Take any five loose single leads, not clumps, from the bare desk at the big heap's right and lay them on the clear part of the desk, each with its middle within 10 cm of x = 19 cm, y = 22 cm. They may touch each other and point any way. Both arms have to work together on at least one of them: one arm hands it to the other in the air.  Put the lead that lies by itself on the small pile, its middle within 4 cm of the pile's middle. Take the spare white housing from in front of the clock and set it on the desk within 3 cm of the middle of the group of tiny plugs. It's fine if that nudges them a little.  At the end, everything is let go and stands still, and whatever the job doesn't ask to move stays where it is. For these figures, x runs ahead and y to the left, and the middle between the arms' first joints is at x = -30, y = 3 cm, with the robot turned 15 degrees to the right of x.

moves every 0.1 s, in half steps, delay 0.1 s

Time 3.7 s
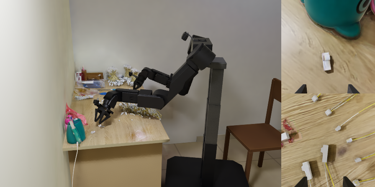C520 R487681771451587511522500598031e586667764 L434682623455574450426500567040e528652635

R490516501499504496500 L489510481505492496505
R495518497499504496500 L496524485505492493505
R493518495e491496505 L493520482503492495500
R491514492499502498500e491494508 L490512485503494497500
R495510494 L494510490503496497500e484484487
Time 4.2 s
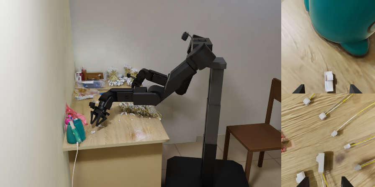C520 R485685771454588511525501597031e583666764 L431684618459575448422500562043e522646634

R498510504 L501516494e490490488
R500510503 L499512490
R500514500 L500516500
R500514500 L500518503
R502512499 L499512506
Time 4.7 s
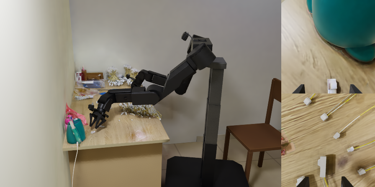C520 R484686771454588512526500597031e583666765 L430687616460576448421501561043e520644632

R503508497 L499506506
R503504497e501498507 L501504507
R503504497e501498507 L501502507
R504502502 L501502507
L499502506
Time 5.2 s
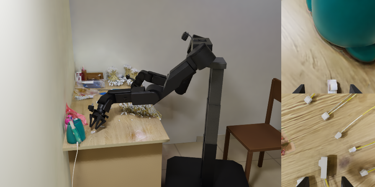C520 R484687771454588511525501597031e583665765 L430688616461576448421501561043e520644633

L499502506
L499502506
hold
hold
hold
hold
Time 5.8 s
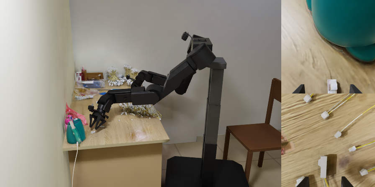C520 R485688771454588512525500597031e583665765 L430688616461576448421500561043e520644633

hold
R498506501 L500504503
R497512503 L501510504
R498514501 L502512506
R498520501 L502516509
R498520501 L501518510
R499520498 L502516512
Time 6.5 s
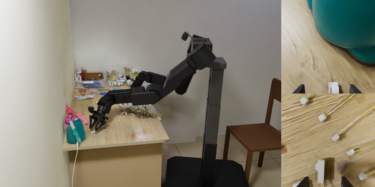C520 R484690772453588512526500597031e583665766 L430690615460575448421500561043e520644633

R497518497 L502516514
R497518497e495494509 L500518513
R498518494e496494511 L500516513
R497516500 L502516512
R496516501 L502518512
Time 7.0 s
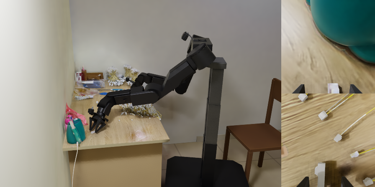C520 R483693772453588512525500597031e583665767 L430693615460575448421500561043e519643633

R496516498 L502516512
R495516497 L502516512
R493516495 L502518512
R495514494 L502516512
R500500500500500500500 L500500500500500500500
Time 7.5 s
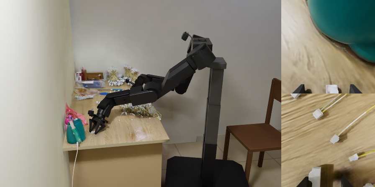C520 R483696773453588513526500597031e583665767 L429695615460575448421500561044e518642633

L500500500
hold
hold
R499500498500500500468 L500500500500500500460
R497500500500500500468 L500500500500500500460
R499498498500500500484 L500500500500500500472
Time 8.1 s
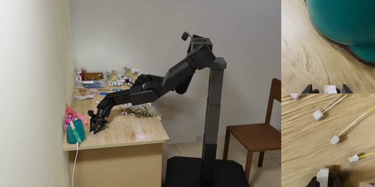C520 R483696773453588513526500597012e583665767 L429695615460575448421500561019e518641633

R499500498500500500492 L500500500500500500491
R496498498498500501492 L500500500500500500491
R497498500500500500492 L500500500500500500491
R499482498497500503492 L504480502500508500491
R499466498497498505492 L504458505499516498491
R485444489492498512492 L504458499495526507491
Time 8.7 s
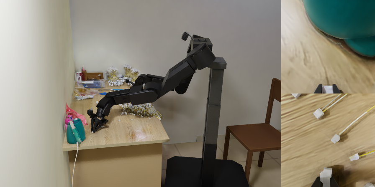C520 R483695772454588512525501597009e583665767 L430694618461578451423501564010e519642633

R473426486488500517492 L504470499497532505491
R477442491492500515492 L505474481495518507491
R466446481491500518492 L504472486495516507491
R460450468486498517492 L504472505498526504491
R459452464486498517492 L510480502497522505491
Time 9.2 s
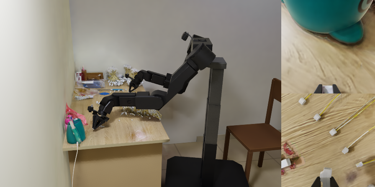C520 R479685769446584504524510597009e581664767 L431690620452579462440502580010e527651626

R456448466488500517492 L520486496497520505491
R454452460487500516492e466494487 L523484509497528503491
R458458462490500513492e467494488 L520482509498522504491
R457462461495496509492 L519484507498522504491
R452466452491498511492 L518484516500528503491
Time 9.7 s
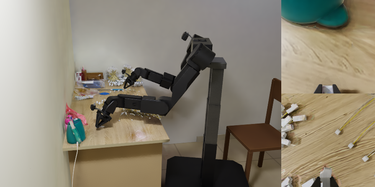C520 R469674761436577497521521595009e573664763 L435689623447580473458503591010e534656620

R456470456492498509492 L519486507498522504491
R458474456489496509492 L518490503500526503491
R455476459486498514492 L516488510500534500491
R450472453481498518492 L520486502497534503491
R452472452478496521492 L519488505498536501491
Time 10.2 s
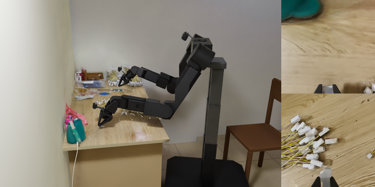C520 R458667751428569489516532593009e566662757 L438688627443582489483502599010e539658612

R454472460478498521492 L522492508497536500491
R454474463477500519492 L520490509497536500491
R449472454478498521492 L523492512500538500491
R447472453478498521492 L523494509497536500491
R447474453478498518492 L525496508497534500491
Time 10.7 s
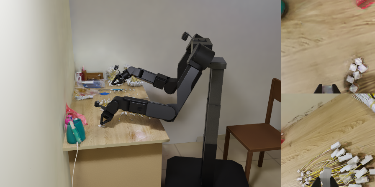C520 R445658739415547475504552585009e559662749 L442688630446583510520501598010e542656601

R451476457482498515492 L523496512499532498491
R463482468486498512492 L519496507497522500491
R470488476488498510492 L516496507498520501491
R472490479488500507492e483488501 L516496510498520501491
R475490479490500506492e481488503 L514498504497516500491
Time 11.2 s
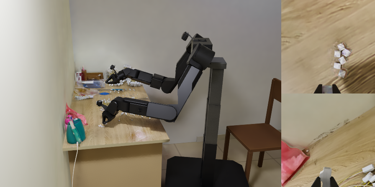C520 R437654732411534470496561579009e554660745 L445688633450584521539500592010e542654595

R480488475497496505492 L512498505500514500491
R483490483495498504492 L509498505498512501491
R489494491 L507500499497506500491
R490494488495498504492 L507500499497504500491
R489490483494498505492 L507498502500508500492
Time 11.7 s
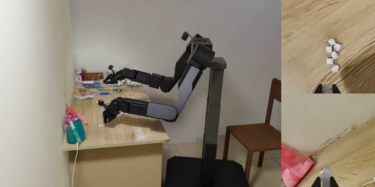C520 R433652729410529468493564577009e551658745 L446688634453585525547500588009e542653593

R486490483494500502492e487490506 L507498502500510500492
R485488482493500504492e486488509 L505500496497506500492
R487490485 L504500499497506500492
R493498501
R495498504 L502500496
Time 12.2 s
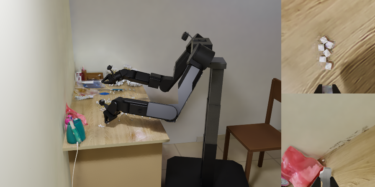C520 R431651725409526466491567574009e550656745 L448688635455585528552499586009e542652592

R497498503 L501498494
R497496503 L501498494
R497496503
R497496503
R498496504
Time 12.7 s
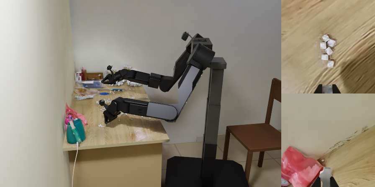C520 R430651725409526466491567574009e550656745 L448688634455585527552500585009e542652591

hold
hold
hold
hold
L493500511503508503492
L487502519504516505492
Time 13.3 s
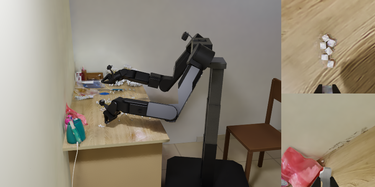C520 R430651725409526466491566574008e549656746 L448687635455584529554500584009e541651591

L478512521507522505492
L477524522507528505492
L477532516504526502492
L479530512504522502492
L487526500500512500492
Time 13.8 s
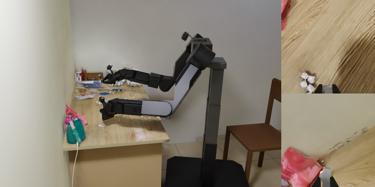C520 R430651725409526466491566574008e549656746 L442687645457577547574500567009e534646591

L493534495499506496492
L499536498500506497492
L496532495
L502528499
L503528500
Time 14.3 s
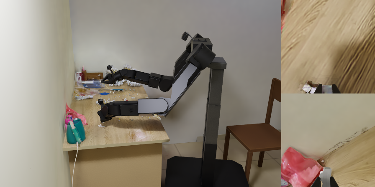C520 R430651725409526466491566574008e549656746 L440690645459576551578500563009e530642592

L503530500
L503530500
L504526502
L504520505
L504516507
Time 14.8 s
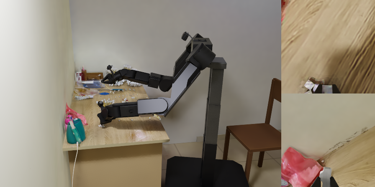C520 R430651725409526466491566574008e549656746 L440694643459576550578501563009e529642592

L504514507
L504512507
L505512509
L505512509
L505512506
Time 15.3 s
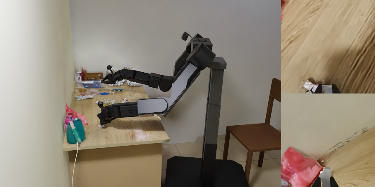C520 R430651725409526466491566574008e549656746 L440694644459576550578501563009e529642593

L506510501
L503504497
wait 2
L502500499500502500514
L500500500500502500511
L499502496500500500508
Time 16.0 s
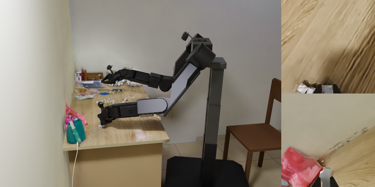C520 R430651725409526466491566574008e549656746 L440695645460576551578500562015e529642594

L499502496
L500502497
hold
L500476500503498500500
L501452502508496501500
L501430536524496506507
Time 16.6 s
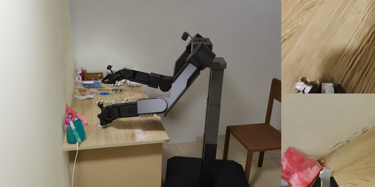C520 R430651725409526466491566574008e549656746 L441694644461577551577496564019e530643594

L503418563536496512507
L509432576535496510511
L513444588532498510508
L515450587528500508505
L513452581523500509507
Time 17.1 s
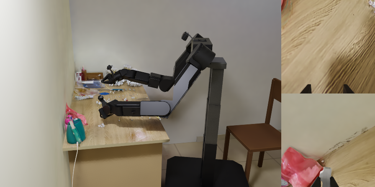C520 R430650725409526466491566574008e549656746 L441683655455563564572484567031e533648597

L511450579522498510506
L515450589523500509500
L515460568516504507500
L513462562519500507500
L510458568525496508500
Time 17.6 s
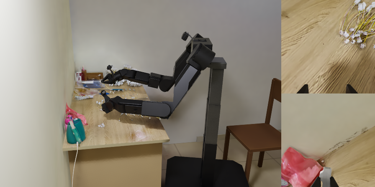C520 R430650725409526466491566574008e549656746 L442678670452553570571477566036e535653605

L516464570524500506500
L518462571529498507500
L513460562536492509500
L518464571540494508500
L520466580542494507500
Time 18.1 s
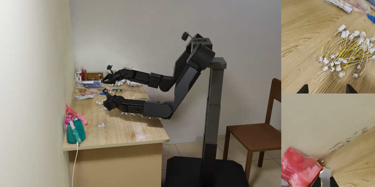C520 R430650725409526466491566574008e549656746 L443674684446534577568464564036e538658614

L514470577541492505500
L515480574538492502500
L516494572537492498500
L517500567534492497500
L514504548523496496500
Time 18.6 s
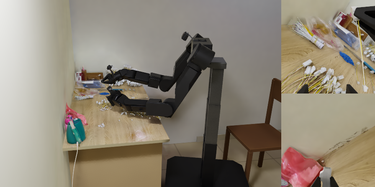C520 R430650725409526466491566574008e549656746 L445665705438501579567447553036e542662628

L511506538519498497500
L506500532520494499500
L505500537517496496500
L507492536514498498500e492494515
L504494523513496500500e490494503
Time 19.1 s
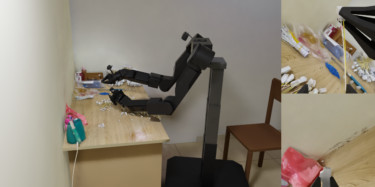C520 R430650725409526466491566574008e549656746 L447666713436491576564440547036e542662635

L505492522507500502500
L496490511506498501500
L493484514507498502500
L494480518510498502500
L498480523510500502500e482488507
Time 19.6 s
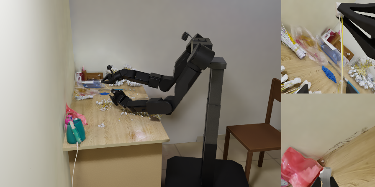C520 R430650725409526466491566574008e549656746 L448667716434487574563437545036e542662636

L501482520507500502500e482488500
L498488510
L492486496
L489486493
L489486491
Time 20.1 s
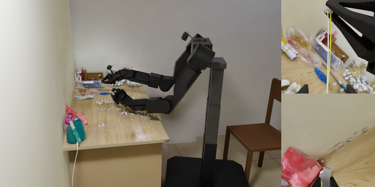C520 R430650725409526466491566574008e549656746 L449666720435484574564436542036e540661637

L491486492
L491490492
L495492494
L497494497
L499496498
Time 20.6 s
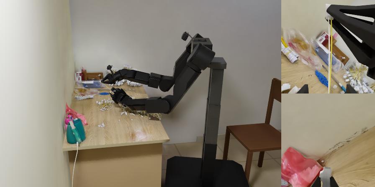C520 R430650725409526466491566574008e549656746 L448665720435484574564436543036e539660637

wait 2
L487492513501500502496
L478486524
L476490533
L490498532
L500508537499504496493
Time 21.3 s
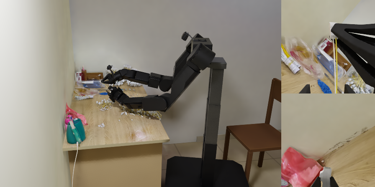C520 R430650725409526466491566574008e549656746 L442661720433482572564437543033e533656639

L500508534499504496493e478480511
L497502531e474478509
L499502527
L495508519
L495512519
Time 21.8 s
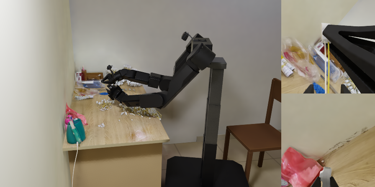C520 R430650725409526466491566574008e549656746 L441660725434482573564436542026e529652641

L498506523
L504504523499502498474
L511504522500502500474
L508510516499502498489
R499498496 L505512509
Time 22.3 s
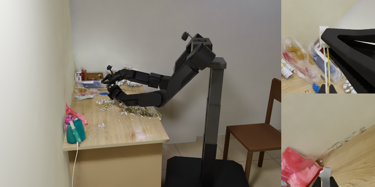C520 R430651726409526467492567574008e549656746 L440659726435482573565437542004e527651642

R499498496 L505512509
R499500496 L504512507
R499498496 L504510507
R500496497 L504508507
R500494497 L504506505
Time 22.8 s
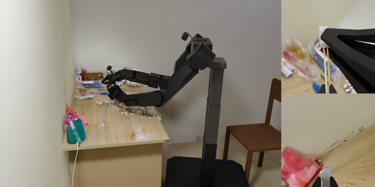C520 R430652726409527467493566574008e549656746 L440660727435482574565436542004e527650642

R500494497 L503506503
R500494497 L503506503
R500494497 L503506503
R500494497 L501506502
R500494497 L503506500
R500496497500498503526 L503506500
R500496497500498503526 L503506500
R500500500500500500519 L503504500
R500508503 L503496500
R500508500 L500492500
